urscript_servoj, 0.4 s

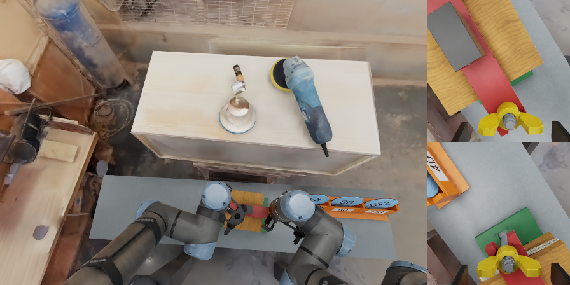R joints -34 -101 -141 -28 90 179, 315 -107 874, 0 -1 -100, -83 56 0, 87. L joints -105 -102 -139 -29 90 109, 328 103 875, 0 0 -100, -83 56 0, 87. Camera 252 84 1770, 35 5 -94, 6 -100 -3
servoj([-0.6001, -1.7559, -2.4644, -0.4939, 1.5665, 3.1244]) # right
rq_move(2) # right
servoj([-1.8333, -1.7838, -2.4318, -0.5000, 1.5735, 1.8938]) # left
rq_move(2) # left

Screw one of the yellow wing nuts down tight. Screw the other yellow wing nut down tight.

servoj([-0.6030, -1.6439, -2.4354, -0.6281, 1.5719, 3.1262]) # right
rq_move(1) # right
servoj([-1.8330, -1.6792, -2.4011, -0.6354, 1.5735, 1.8954]) # left
rq_move(0) # left
